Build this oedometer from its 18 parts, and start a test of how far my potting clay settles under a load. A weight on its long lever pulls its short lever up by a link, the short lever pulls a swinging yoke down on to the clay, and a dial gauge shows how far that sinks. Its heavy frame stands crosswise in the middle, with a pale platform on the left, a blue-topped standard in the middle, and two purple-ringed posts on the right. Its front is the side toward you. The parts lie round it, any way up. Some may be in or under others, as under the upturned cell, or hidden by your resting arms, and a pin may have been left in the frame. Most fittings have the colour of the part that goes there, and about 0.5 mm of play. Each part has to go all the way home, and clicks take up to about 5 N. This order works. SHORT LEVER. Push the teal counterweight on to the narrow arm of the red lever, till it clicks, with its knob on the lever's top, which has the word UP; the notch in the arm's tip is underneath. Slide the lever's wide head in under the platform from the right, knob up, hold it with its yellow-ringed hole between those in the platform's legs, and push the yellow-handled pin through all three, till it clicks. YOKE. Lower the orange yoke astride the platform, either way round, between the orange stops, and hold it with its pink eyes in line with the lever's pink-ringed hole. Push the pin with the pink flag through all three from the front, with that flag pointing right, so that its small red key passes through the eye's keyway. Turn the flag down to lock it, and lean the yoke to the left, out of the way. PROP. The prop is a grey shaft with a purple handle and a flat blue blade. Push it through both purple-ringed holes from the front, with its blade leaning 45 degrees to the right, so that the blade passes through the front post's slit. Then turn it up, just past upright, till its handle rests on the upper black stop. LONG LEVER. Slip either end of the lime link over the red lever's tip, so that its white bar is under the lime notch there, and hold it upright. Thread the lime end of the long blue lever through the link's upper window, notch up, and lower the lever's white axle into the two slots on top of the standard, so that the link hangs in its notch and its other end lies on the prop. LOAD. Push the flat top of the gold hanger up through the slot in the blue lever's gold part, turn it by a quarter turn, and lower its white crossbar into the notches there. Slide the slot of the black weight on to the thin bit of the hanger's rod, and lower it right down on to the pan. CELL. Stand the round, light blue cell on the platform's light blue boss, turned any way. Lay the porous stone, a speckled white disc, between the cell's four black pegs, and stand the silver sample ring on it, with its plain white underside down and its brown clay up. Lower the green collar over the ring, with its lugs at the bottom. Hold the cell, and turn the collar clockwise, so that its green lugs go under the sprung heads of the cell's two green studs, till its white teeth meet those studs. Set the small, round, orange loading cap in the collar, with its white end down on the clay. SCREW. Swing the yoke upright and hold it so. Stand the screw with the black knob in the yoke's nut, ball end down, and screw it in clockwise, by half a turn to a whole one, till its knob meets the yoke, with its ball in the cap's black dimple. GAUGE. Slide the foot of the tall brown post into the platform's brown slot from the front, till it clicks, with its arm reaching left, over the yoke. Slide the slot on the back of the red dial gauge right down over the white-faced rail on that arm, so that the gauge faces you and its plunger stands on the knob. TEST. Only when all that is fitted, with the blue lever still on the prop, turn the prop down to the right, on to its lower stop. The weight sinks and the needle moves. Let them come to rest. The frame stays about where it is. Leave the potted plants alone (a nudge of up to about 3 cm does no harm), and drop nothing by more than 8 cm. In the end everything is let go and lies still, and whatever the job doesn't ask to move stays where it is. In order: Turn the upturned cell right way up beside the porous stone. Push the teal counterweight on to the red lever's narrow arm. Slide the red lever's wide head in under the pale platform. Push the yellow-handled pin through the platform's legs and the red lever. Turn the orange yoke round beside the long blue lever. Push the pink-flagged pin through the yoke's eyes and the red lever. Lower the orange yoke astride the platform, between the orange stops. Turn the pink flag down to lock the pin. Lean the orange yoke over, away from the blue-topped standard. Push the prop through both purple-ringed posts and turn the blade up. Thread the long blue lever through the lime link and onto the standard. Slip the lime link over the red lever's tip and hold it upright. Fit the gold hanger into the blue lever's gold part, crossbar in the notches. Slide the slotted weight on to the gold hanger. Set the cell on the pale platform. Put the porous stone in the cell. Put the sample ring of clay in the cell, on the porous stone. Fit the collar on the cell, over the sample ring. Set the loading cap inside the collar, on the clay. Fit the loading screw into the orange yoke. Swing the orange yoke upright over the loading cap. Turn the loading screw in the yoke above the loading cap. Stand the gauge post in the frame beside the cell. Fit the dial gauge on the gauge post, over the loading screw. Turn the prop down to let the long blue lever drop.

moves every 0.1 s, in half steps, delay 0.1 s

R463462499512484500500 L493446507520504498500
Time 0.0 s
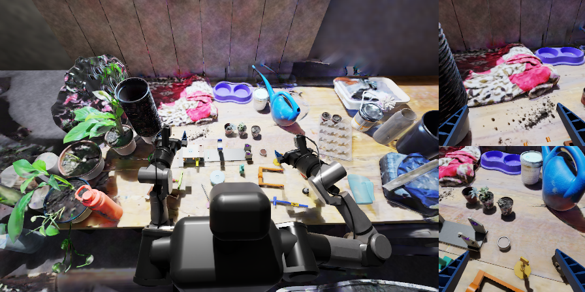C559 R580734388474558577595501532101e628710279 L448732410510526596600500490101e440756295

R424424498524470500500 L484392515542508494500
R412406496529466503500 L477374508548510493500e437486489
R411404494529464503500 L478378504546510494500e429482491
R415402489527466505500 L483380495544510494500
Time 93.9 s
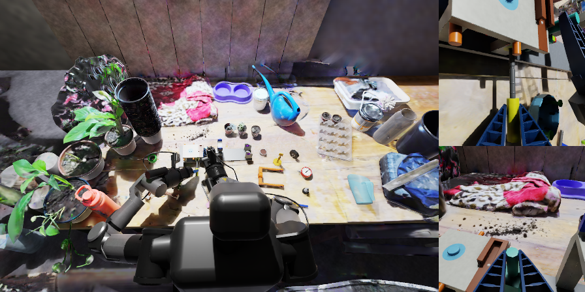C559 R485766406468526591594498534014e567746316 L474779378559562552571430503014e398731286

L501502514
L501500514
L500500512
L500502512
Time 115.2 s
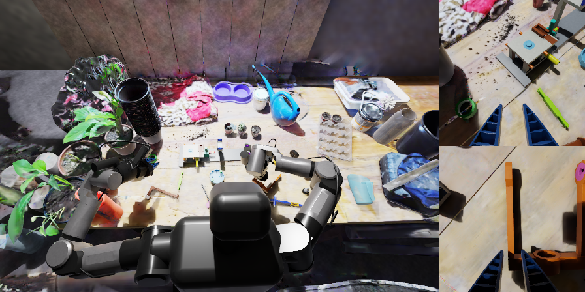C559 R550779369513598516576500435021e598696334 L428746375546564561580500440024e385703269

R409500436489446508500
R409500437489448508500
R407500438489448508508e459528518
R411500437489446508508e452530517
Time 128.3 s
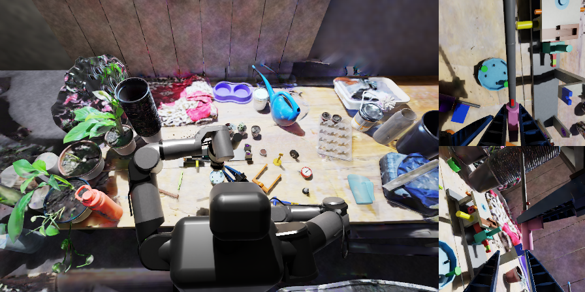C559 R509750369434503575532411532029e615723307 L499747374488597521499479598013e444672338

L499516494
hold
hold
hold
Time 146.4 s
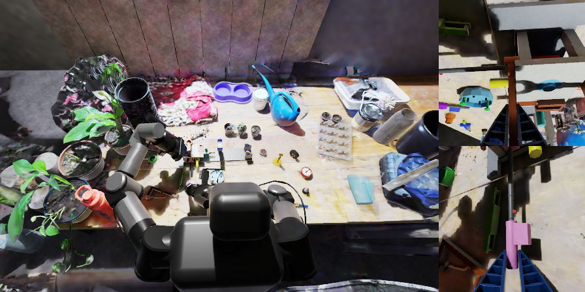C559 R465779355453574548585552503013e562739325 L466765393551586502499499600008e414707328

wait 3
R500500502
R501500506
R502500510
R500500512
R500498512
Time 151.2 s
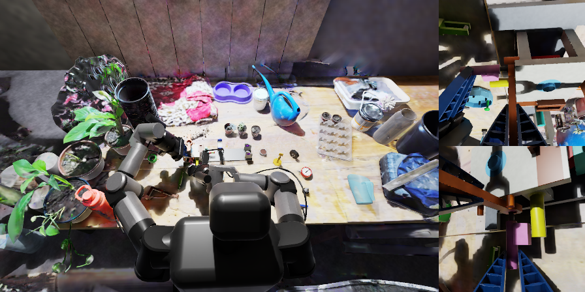C559 R465779379453574548585552504013e562726335 L466765393551586502499499600008e414707328

R499500514
R498498513
R498498513
R500498510
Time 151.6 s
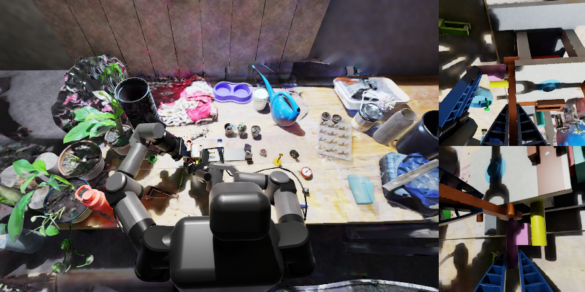C559 R465779381453574548585552504013e562726335 L466765393551586502499499600008e414707328

R499498504
hold
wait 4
R500498502499500518490
R500498500499500539490
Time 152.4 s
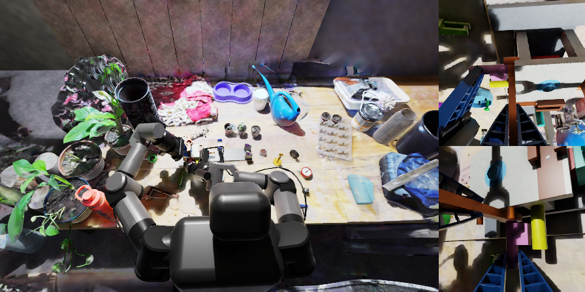C559 R464779382451573548584554504013e563726335 L466765393551586502499499600008e414707328

R502500500499500547490
R502500500499500547490
R504500499499502529490
R504500499499502508490
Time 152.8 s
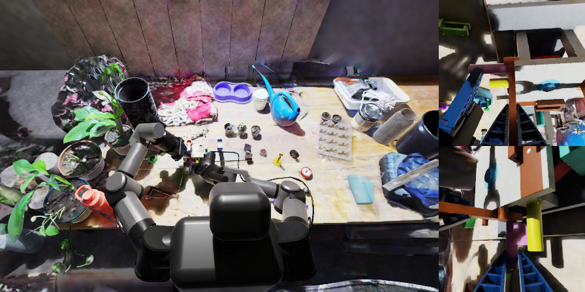C559 R464779382431555547564577504013e574734328 L466765393551586502499499600008e414706328

hold
hold
hold
R502500500498500500514
R502500500498500500511
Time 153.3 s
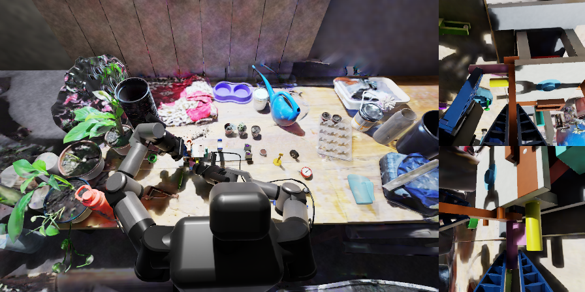C559 R464779382431554548563578503014e575736326 L466765393551586502499499600008e414706328

R502500502500500500508
hold
hold
hold
R505496493 L504500501500498512493
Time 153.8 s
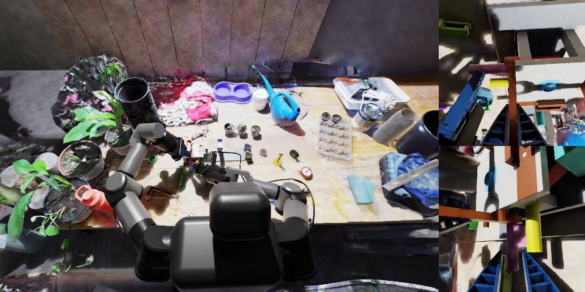C559 R465778382431554548562578503023e576735327 L466765393551586502499499600008e415706328

R512490490 L510502500500498522493
R516490489 L510500500501502518493
R515492493 L504500501500502510493
R511494494 L502500502499500508493
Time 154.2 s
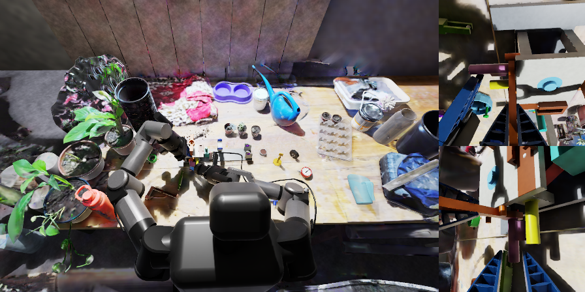C559 R467776381430554548562578503023e578735326 L468765392541591502498499600008e416704329

R511494494 L504500501499500508493
R511494494 L504500501499500506493
R511494494 L502500502501500506493
R509496494 L502500502501500506493
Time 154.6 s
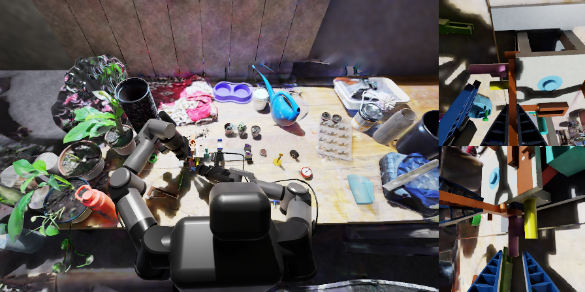C559 R469775379430554548562578503023e580735326 L468765393537593501498499600008e418703331

R506498497 L502500502
hold
hold
hold
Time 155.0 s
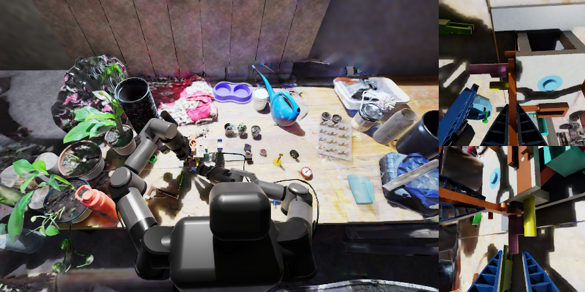C559 R469774379430554548562578503023e581734326 L469765393535594501498499600008e418703331

hold
L500500500500500500514
L500500500500500500513
L500500500500500500509
hold
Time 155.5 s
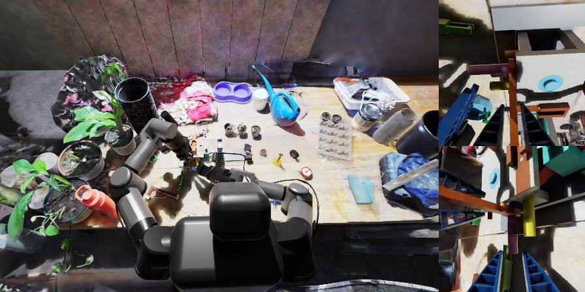C559 R470774379430554548562578503023e581734325 L469765392535594501498499600019e418703331

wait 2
L496490501
L492480501
L484456501
L478440500
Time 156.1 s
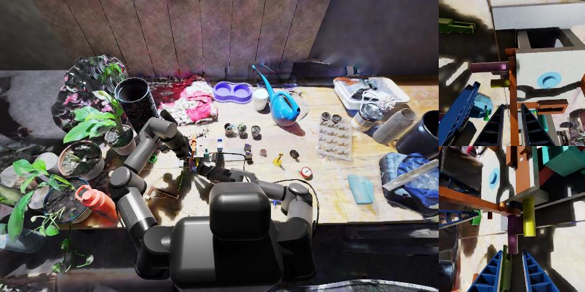C559 R470774379430554548562578503023e581734325 L468763392535594501499500600019e418701331

L472430503
L472428501
L482456503
L492484503
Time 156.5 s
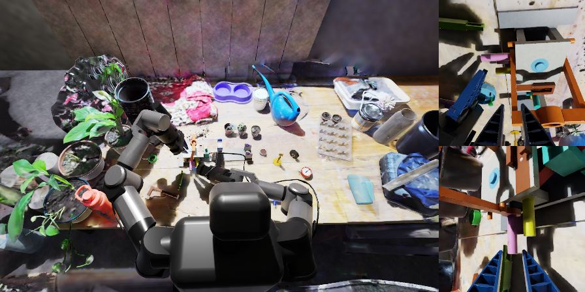C559 R470774379430554548562578503023e581734326 L463750392535594501499499600019e416696331

hold
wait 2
R505454493492500510500 L497480486511522496500
R508408488485498519500 L499460472525542491500
R512380510487496527500 L497460464533544490500
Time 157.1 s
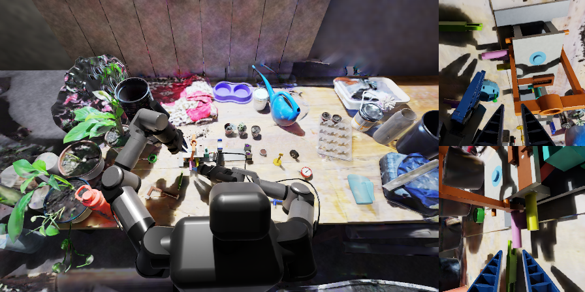C559 R470769377428553544559581498023e584732326 L463746391537593503510493599019e413695328

R515378524486496533500 L497468460535544490500
R522376531492498532500 L495504464537540489507
R523378526497496529500 L495534472539536489507
R529380523503494526500 L493558475541532490500
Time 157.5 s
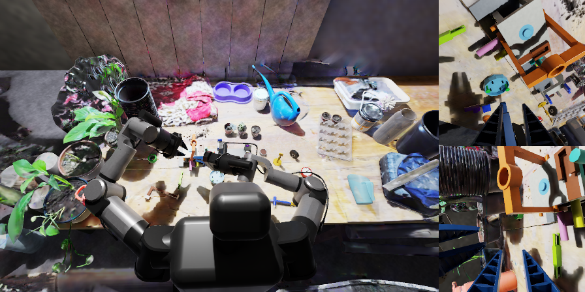C559 R473744380416539537539592491023e594721329 L463742384547587515539464585024e401697317

R535380524507496525500 L497562482545528492500
R542384521512496522500 L494568481548524497500
R548388518516496521500 L494568481551520499500
R564398515527496513500e545480469 L494568479549516503500
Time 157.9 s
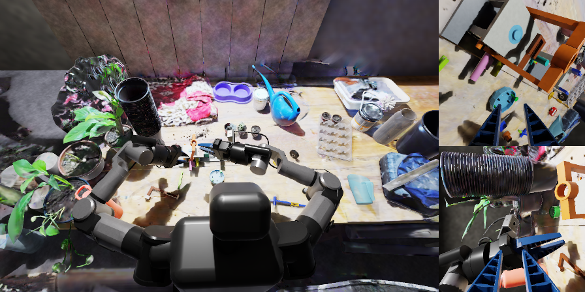C559 R481720383408521534521598497023e603710328 L463754382556575535553435555026e392705301

R575406511536496508500 L494566481550510507500
R585442509542498498500 L496564480551506513500
R593474507549502489500 L498564478550504517500e501550427
R593512507547504477500 L502562477547502524500e515574428
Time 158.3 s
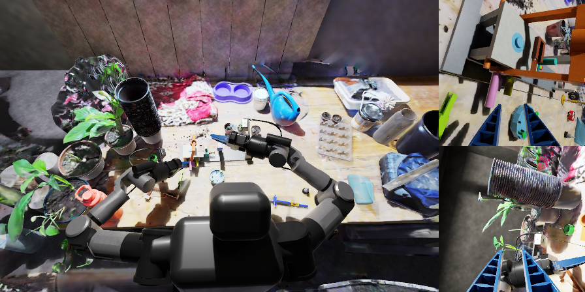C559 R496704385407509535520594527023e612710319 L462766380554561558562425521026e389712285

R591536508541504470500 L503558481546498526500
R593558507538504464500e530516444 L504532487529498515500
R597568508535506461500e530512442 L504514489506498501500
R601574508529506460500
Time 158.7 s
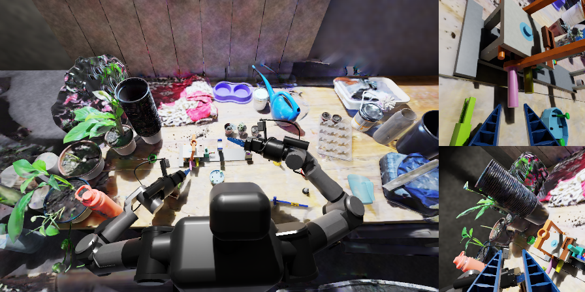C559 R515712386411519541541573555023e619713308 L462775377546552572572431504026e393726273

R601574506523506459500
R603572505519506460500
R604570501519504460500
R608568498515504461500e519488450
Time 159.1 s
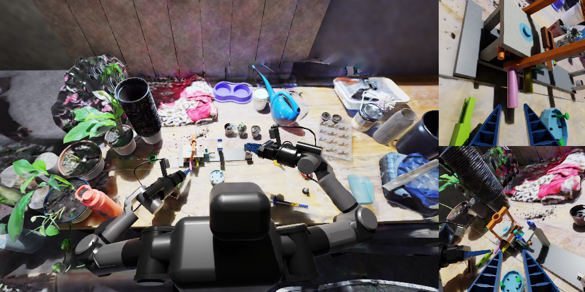C559 R536727387420536549560546565023e625710297 L462775377546551572572430504026e393726273

R609564496511504459500e516486452
R611556494511504459500
R614552489510502457500
R617550484506500456500
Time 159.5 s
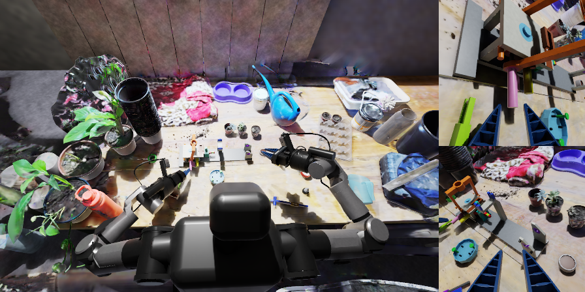C559 R558739386434552554571519567023e628706287 L462775377546551572572430503026e393726273

R617546482506500456500
R570526491504500475500e504496477
R522510496499500494500e499508494
hold
